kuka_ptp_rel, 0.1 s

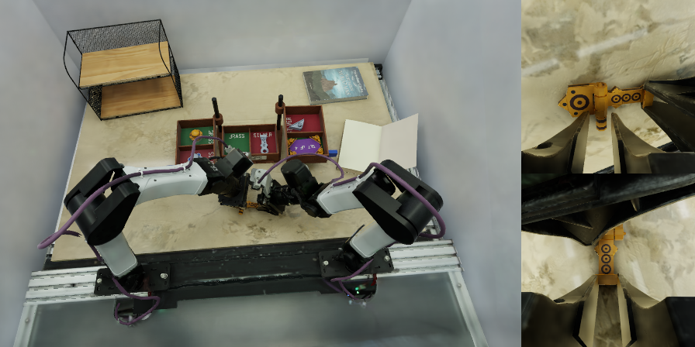R joints 39 85 19 27 -29 -21, 192 -53 22, 20 80 -56, 96 -27 -3, 22. L joints -54 102 59 -25 -2 -39, 196 5 25, 23 -28 -93, -27 -94 21, 24. Camera -166 -35 902, 47 -3 -88, -8 -100 -1

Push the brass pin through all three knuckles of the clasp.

R: PTP_REL {A1 0.05, A2 0.01, A3 0.05, A4 -0.05, A5 0.31, A6 0.35}
R: GRIP(0.0)
L: PTP_REL {A1 0.00, A2 0.04, A3 0.04, A4 -0.06, A5 0.04, A6 0.01}
L: GRIP(25.5)
